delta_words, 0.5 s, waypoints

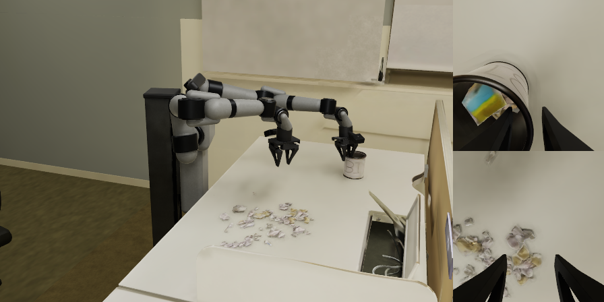R 209 670 1713, -1 100 0, 89 1 46, 44. L 501 737 1935, 7 98 -20, -95 0 -31, 27. Base. Camera 823, 0 34 94, 100 0 0

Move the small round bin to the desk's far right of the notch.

R right 0 tipaway 0 close 1 L left 1 up 11 near 1 tipaway 0 open 1 B500500500
